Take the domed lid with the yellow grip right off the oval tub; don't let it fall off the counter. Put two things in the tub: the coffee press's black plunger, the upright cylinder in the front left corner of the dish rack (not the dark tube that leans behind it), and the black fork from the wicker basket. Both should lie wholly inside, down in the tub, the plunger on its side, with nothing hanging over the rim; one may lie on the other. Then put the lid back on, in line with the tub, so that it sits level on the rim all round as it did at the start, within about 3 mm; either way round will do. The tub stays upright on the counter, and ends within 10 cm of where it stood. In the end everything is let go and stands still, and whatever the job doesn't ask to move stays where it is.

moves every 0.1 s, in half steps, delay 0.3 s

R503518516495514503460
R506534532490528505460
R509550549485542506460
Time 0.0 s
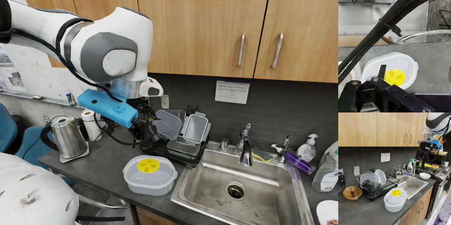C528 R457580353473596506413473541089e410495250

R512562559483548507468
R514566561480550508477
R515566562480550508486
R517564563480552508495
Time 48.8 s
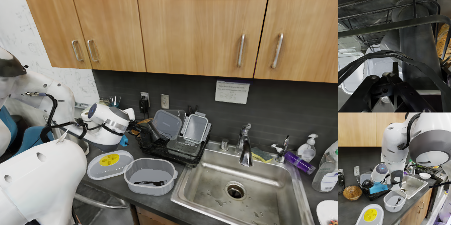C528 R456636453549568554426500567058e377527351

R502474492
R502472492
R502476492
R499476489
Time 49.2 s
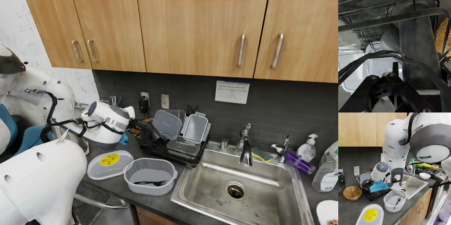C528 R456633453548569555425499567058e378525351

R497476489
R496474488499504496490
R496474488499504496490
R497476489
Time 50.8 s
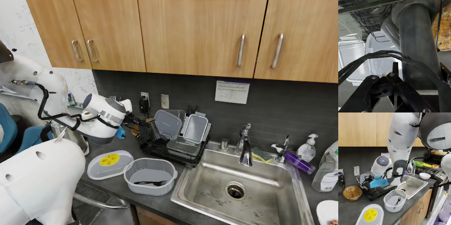C528 R454623452548568555425499566058e379517345

R498474493
R499474491
R499478491
R499484491
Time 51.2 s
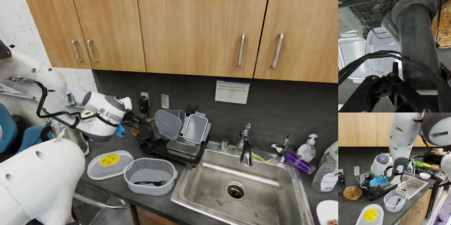C528 R455620452549568555425499567058e380515344

R498488493
R498490493
R497492495
R497492495
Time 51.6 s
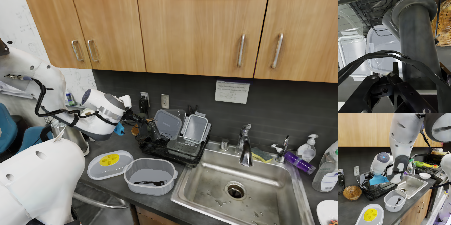C528 R455618451548568555425499567058e381513342

R499494497
hold
hold
hold
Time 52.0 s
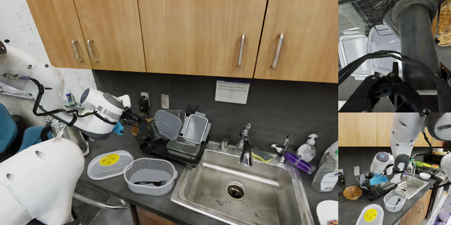C528 R454618451549568554426500567058e380512341

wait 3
R501482490498504508490
R505460478495508515490
R507466452491514529490
R505478428486518542490
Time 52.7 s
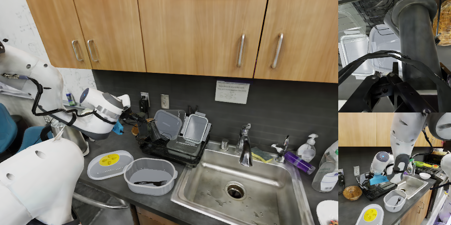C528 R455617450550568554426500568058e381510340

R502498410483518551490
R499506407484518556490
R499512413485518558490
R496514421487518559490
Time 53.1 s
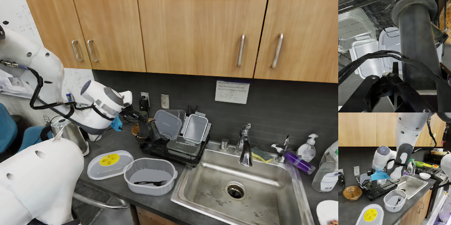C528 R458613444548574546434496575058e391501336

R498514430490518558490
R502512435492520556490
R507514441491522554490
R512520443489522551490
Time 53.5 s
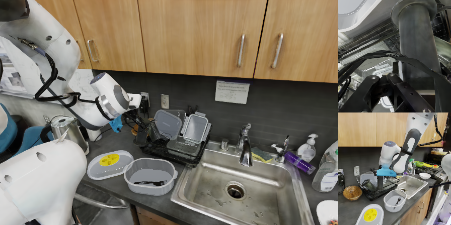C528 R460618430532589533446488583058e413487329

R517528442488522549490
R521534444489522547490
R526538445488524544490
R529540449486526544490
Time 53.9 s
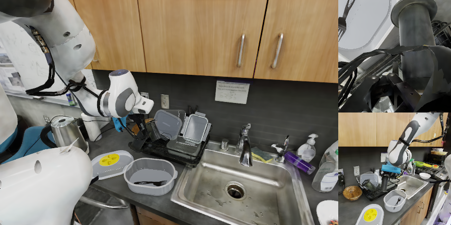C528 R461621420508596525461480590058e429483323

R533540450486526544490
R539546452484528541490
R543552451482528541490
R546560450481528540490
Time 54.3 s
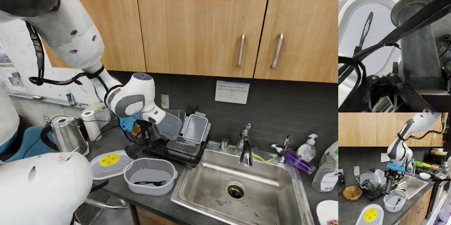C528 R462625409485597519476478595058e432483322

R547566452478528541490
R548568457477528539490
R545562473481522527490
R540564481481520525490
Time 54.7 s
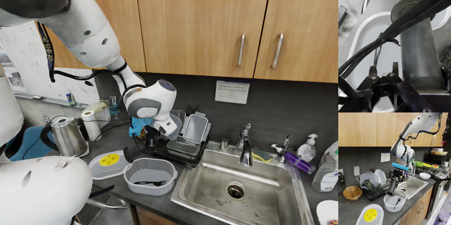C528 R464629401463592516492480598058e436485325

R532566487481520525490
R529566488481520525490
R530560491484514516490
R527560494485512514490
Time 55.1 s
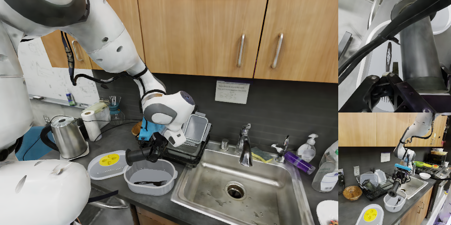C528 R467633396448584515505485599058e439489333

R522556497486512512490
R520554498485514514490
R520554496485514514490
R520556496485514514490
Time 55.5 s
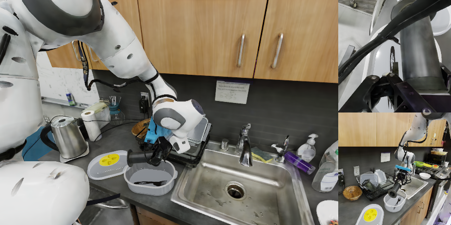C528 R468637395440579514511490599058e442494340

R521556494483514513490
R521552494484512510490
R519546494485510506490
R518540495486510504490
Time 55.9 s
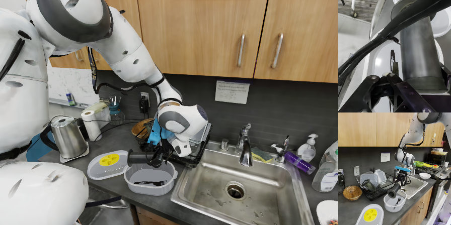C528 R468639395435575515514493599058e445497345

R516536495489510503490
R516534495489510503490
R515534492489510501490
R515530492489508501490
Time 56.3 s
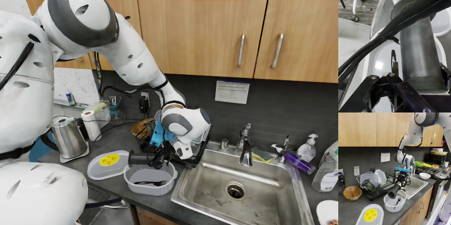C528 R468641395433573514515495599058e446500347

R510524495491506501490
R506514500494504500490
R501504503
R499496504
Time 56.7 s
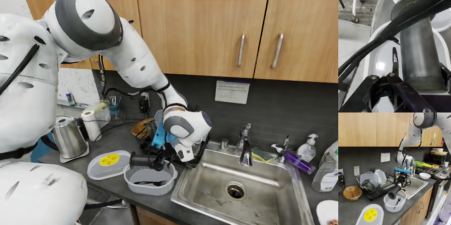C528 R470644394433573514518498598058e448502349

R497492501
R498492499
R496494499
R497494497
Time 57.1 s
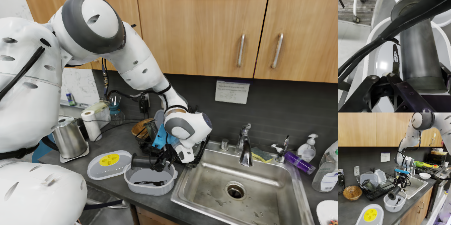C528 R470646395433573513520501598058e448504351

R497494497
R497494497
R497494497
R497494497
R497494497
R497496495
R497498495
R499500496
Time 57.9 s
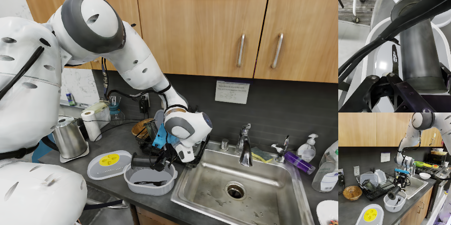C528 R470646395433573513520500598058e448503350

hold
hold
hold
hold
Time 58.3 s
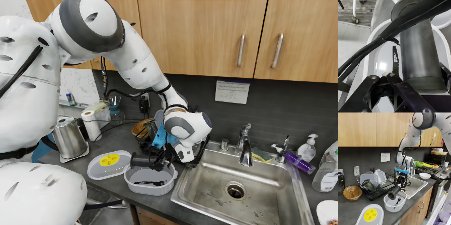C528 R470645395433573514520500598058e448503350

R503530499
R503558499
R502560501
R503576503
R506582506
R511582512
R513572513
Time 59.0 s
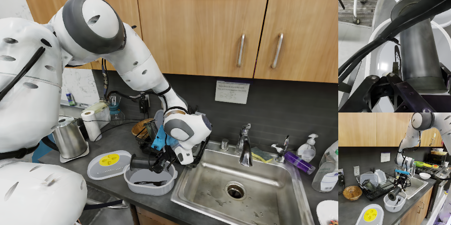C528 R469648393432572513520502598058e449505351

R515566513
R517558514
R514552515
R514548515
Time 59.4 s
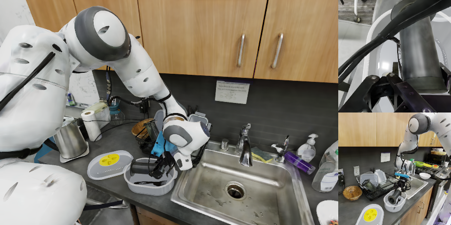C528 R468656393432573512520502598058e450509355

R512546514
R511546512
R511548512
R511546512
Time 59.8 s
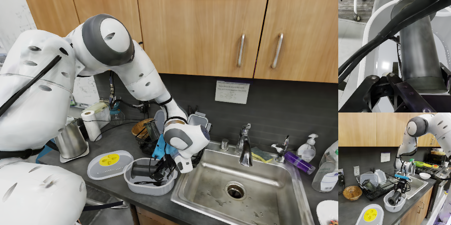C528 R469659393433573512520503598058e451512358

R511540512
R511534512
R511530512
R509528511505500497490
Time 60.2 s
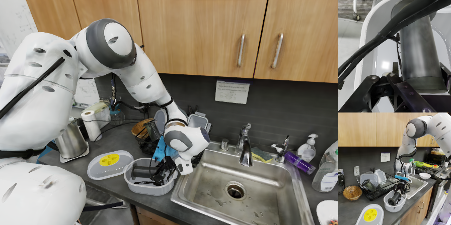C528 R469662393433573512520502598058e451514359

R508524509
R505518504
R503510503
hold
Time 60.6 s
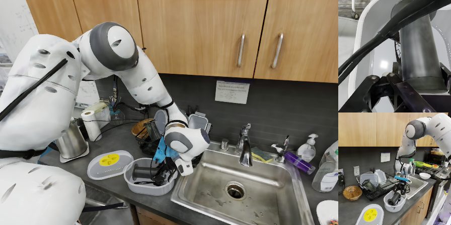C528 R470664394433573513520501598058e452516359

hold
hold
R498496499
R499496497
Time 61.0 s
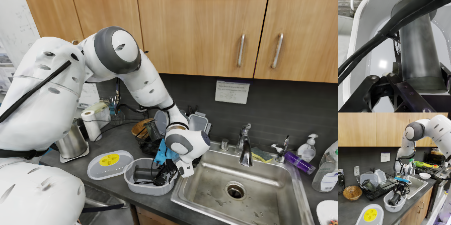C528 R470666394433573513520500598058e453518360

R499496497
R499496497
R499496497
R499496497
R499496497
R499496497
R499496497
R499496497
R499496497
R499496497
R499496497
R498496499
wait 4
R498500499500500500515
R499502497500498500515
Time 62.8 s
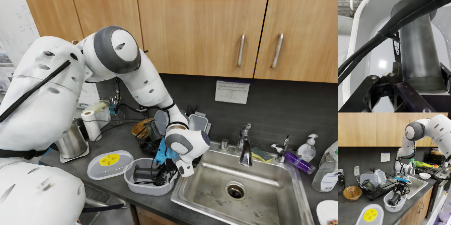C528 R470666395433573514520500598058e453517360

R500502500500498500515
R500502500500498500509
hold
hold
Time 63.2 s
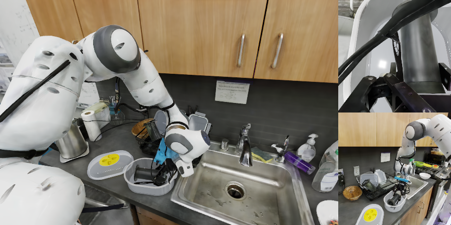C528 R470666395433573514520500598068e453517360

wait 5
R511466497
R521432494
R512398502501498498500
R497374510500498500500
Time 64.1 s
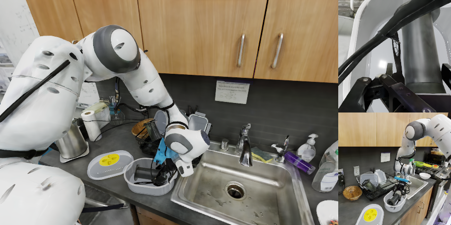C528 R470666395433573513520500598073e453517360

R456392519501494498500
R422420525499492496500
R401452526498488493500
R397478525496486488500
